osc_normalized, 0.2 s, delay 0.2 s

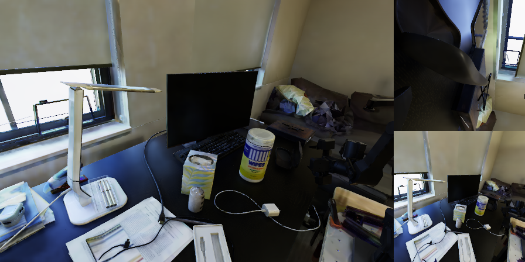R 257 -356 105, 74 -59 -33, 27 -20 94, 83. Camera 242 549 558, 51 -73 -45, -79 -61 8

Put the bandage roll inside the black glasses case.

[0.000, 0.000, 0.000, 0.000, 0.000, 0.000, -0.96]
